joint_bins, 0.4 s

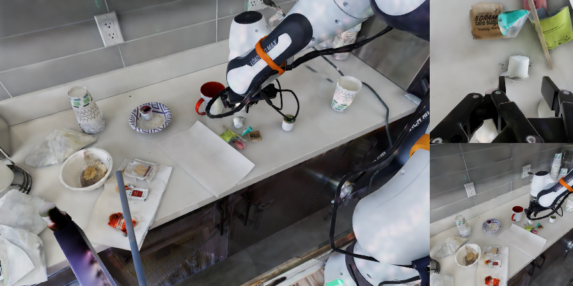R joints -17 22 20 -125 -21 149 33, 577 29 83, 8 -5 -100, 25 97 -3, 46. Camera -22 374 747, 58 -25 -78, -39 -92 0

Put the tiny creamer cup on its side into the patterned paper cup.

126 147 128 137 132 128 125 136
